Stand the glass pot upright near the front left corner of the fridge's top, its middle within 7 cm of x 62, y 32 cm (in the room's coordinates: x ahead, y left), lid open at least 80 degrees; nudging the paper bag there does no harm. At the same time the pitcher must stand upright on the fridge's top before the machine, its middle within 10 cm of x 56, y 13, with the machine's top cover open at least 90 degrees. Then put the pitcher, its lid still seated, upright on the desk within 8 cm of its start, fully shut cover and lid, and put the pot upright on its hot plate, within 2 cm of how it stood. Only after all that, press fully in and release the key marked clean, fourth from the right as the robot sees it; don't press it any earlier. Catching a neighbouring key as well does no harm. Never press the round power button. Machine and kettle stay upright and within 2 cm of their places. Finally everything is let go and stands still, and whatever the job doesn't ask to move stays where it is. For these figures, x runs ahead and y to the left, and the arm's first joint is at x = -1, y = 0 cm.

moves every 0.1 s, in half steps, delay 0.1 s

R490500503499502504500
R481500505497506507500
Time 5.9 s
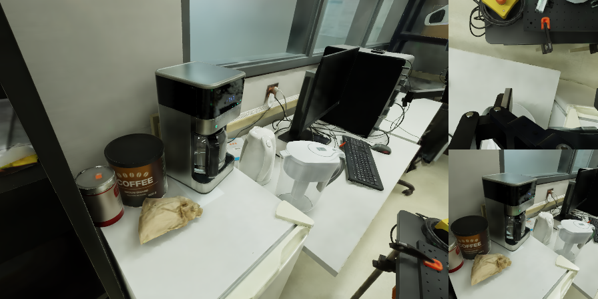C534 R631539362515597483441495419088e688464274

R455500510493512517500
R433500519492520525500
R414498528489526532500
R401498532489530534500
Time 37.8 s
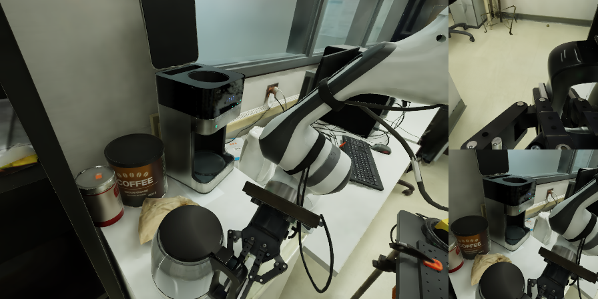C534 R513608293449542425417501556019e610484310

hold
hold
R498500499500500500514
R498500499500500500512
R498500499500500500512
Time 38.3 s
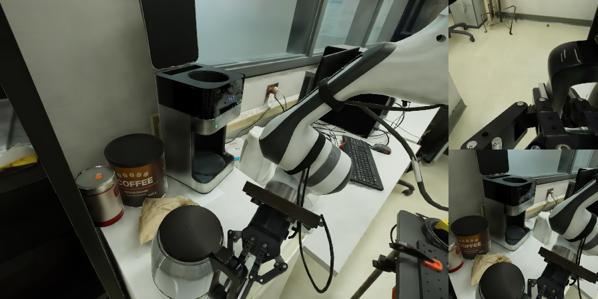C534 R513607293449541425417500556027e610484310

R501510503501502496505
R506522502
R508526501500502494500
R506526502
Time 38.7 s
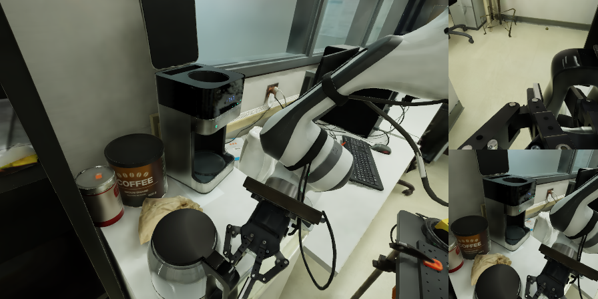C534 R513606293448541425417499556031e611483310

R503522503
R499516504
R497510501
R496504500
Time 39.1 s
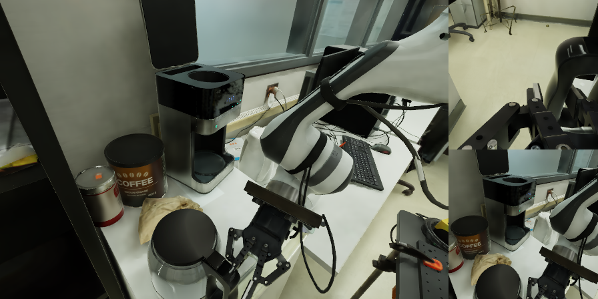C534 R514608293449542425418500557031e610483310

R499496508
R503490514
R515480532
R528470550
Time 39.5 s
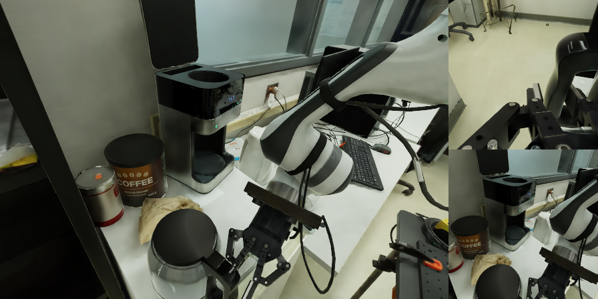C534 R514609293448542425418500557031e610484310

R537452564500504500511
R545436567500508500511
R541416561502518501525
R535404553502528501517
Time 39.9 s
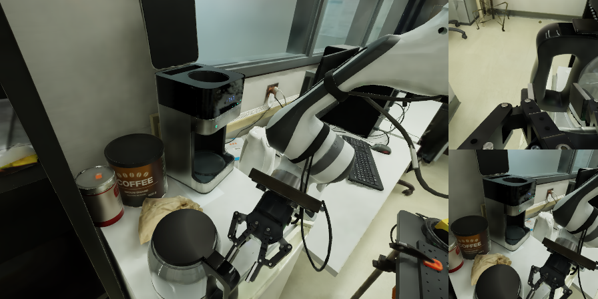C534 R516606303445543429421499561043e613481312

R527396547504538500522
R519394544506548500513
R505402532504550500526
R494412521505552498522
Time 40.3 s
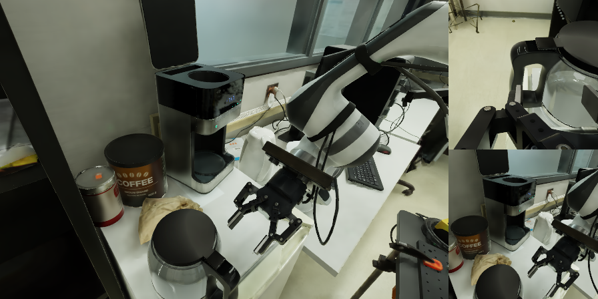C534 R516593314430545445437496577070e624473307

R474432505503550497518
R464448494501546496509
R470464488499534497500
R469478490499532497500
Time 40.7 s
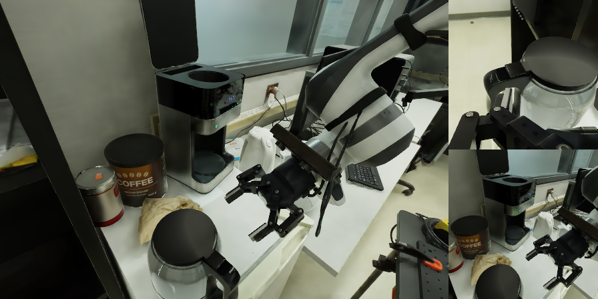C534 R511586315420546463455495589088e630468302

R471484497499532497500
R467486502501532498500
R474486501504520500500
R474488501506518500500
